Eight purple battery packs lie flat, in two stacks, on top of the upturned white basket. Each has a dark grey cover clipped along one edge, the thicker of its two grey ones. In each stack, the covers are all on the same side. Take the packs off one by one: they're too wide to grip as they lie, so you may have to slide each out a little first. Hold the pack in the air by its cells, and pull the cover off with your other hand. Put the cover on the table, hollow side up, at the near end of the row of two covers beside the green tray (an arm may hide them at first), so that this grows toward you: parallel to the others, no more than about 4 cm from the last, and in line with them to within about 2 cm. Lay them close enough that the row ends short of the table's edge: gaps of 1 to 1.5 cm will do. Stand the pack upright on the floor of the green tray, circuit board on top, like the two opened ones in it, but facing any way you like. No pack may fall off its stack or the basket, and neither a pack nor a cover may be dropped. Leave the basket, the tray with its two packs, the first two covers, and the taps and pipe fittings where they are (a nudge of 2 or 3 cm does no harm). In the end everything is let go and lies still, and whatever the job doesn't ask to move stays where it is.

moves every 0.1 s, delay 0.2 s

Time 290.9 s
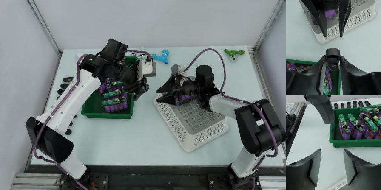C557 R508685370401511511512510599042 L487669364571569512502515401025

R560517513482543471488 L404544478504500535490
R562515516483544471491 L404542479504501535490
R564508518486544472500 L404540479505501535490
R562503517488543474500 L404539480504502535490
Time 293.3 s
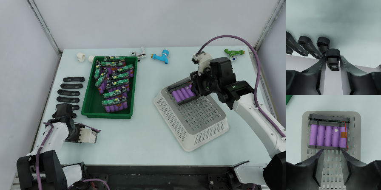C557 R543684376463563568588500548030 L399728344481596521488519402025

L500502494
L501500497
hold
hold
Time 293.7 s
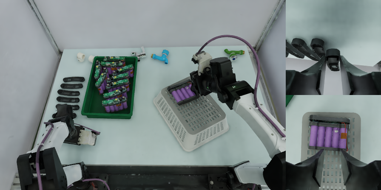C557 R543683377463563568588500548030 L398729342479596517487514402025

hold
hold
L500499502
L500499502
L500499502
L500499502
L500499502
L500499502
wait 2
L500499501
hold
R506512508494497496470 L494502502498497499490
R512522516488495493470 L489505502495494499490
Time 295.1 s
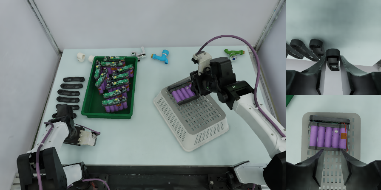C557 R543683377463562569588500548030 L398729341479597516487513402025

R522535534481495489480 L489509502492494498490
R532544545476495486500 L492510504492496498490
R529544542480496488500 L496510504493498498490
R520542533485497491500 L498510504494499498490
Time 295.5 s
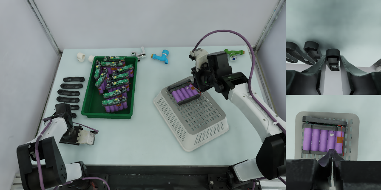C557 R545689385465571561587500550000 L396732341481598508492506401025

R508533512492497495500 L499506504497499499490
R501521504497498498500 L500503503
R499517498499498499500 L501503500
R498521494498499499500 L502503499
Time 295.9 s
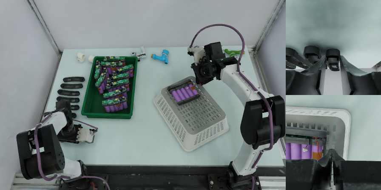C557 R551703396471582549586500551000 L395734342481598501492500400025

R499521492497499499500 L502503499499500499514
R499514493497499499500 L502503499499499499512
R500508497 L502503499500499499511
R502506497 L501502500
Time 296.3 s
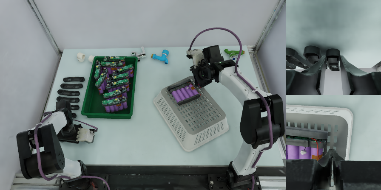C557 R550706395471582549586500551000 L395734342481598501492500400030

R502506497
R502507496
R502507496 L501495497504500500500
R502506496 L500490492507499502500
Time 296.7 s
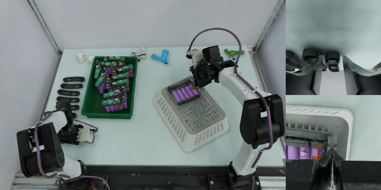C557 R550706395471582549586500552000 L395735342482598500493499400036

R501505497 L501482489511499503500
R501503499 L501478487512499504500
R501502499 L505471485506498501500
L508468481499497497500
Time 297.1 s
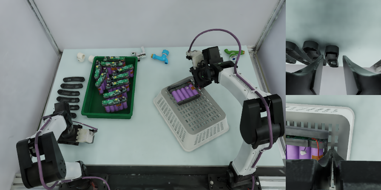C557 R550708395471583548586500552000 L395731341480597510494509401036

L522459486502486486527
L534446497510477478527
L544438510520469472520
L550439514524465469500
